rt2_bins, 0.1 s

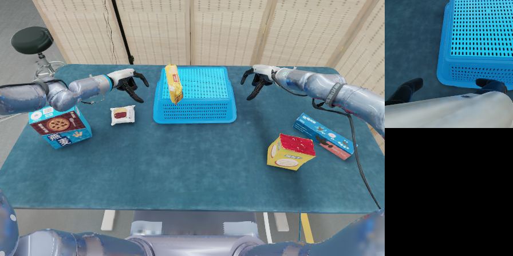R 579 -181 136, -15 64 -75, 99 13 -9, 81, tips -8 82 132, -15 149 142, -21 81 86, -34 82 69, -52 82 66. L 555 202 132, -8 -73 -68, 100 -4 -8, 81, tips -5 77 135, 7 146 145, 16 75 90, 28 82 72, 46 81 66. Camera -4 -2 704, 58 2 -82, 4 -100 0

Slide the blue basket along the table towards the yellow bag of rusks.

0 128 128 122 128 128 128 55 128 128 128 128 128 128 128 128 128 128 128 128 128 128 128 128 128 121 128 127 128 53 128 128 128 128 128 128 128 128 128 128 128 128 128 128 128
